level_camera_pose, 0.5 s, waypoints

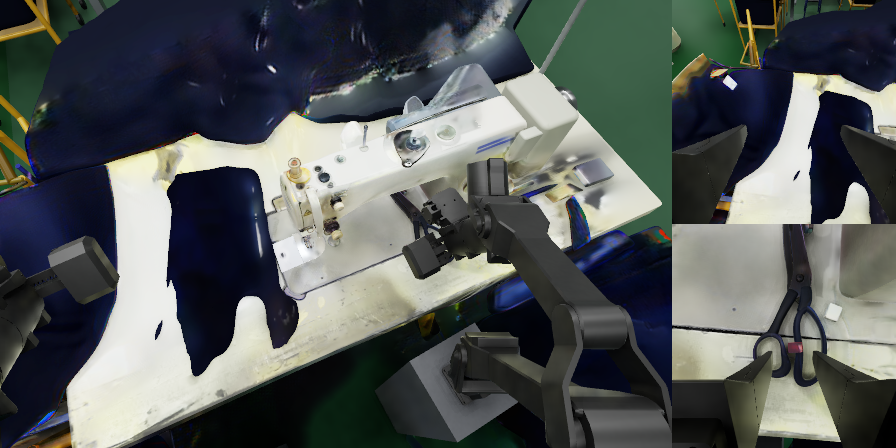R 193 681 299, -17 94 30, 88 1 47, 37. L -350 438 156, -36 65 67, 88 0 47, 86. Camera 718, 0 89 45, 100 0 0
R548670325483594530588501547037 L413610289464565567588500547086

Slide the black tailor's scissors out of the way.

R548677325483594530588501548036
